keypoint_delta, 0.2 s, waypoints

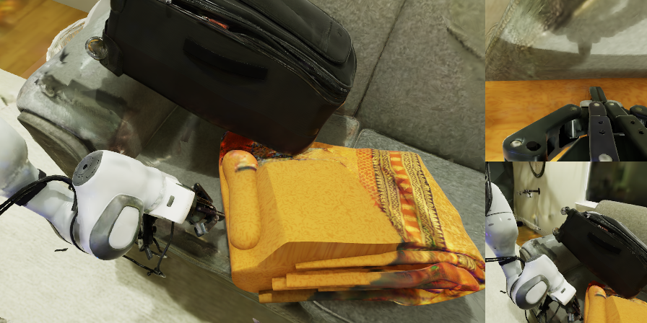R -54 776 326, 59 80 9, -23 6 97, 0. Camera 840, 0 85 52, 100 0 0

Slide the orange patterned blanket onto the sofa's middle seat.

R522487488502496505501496505
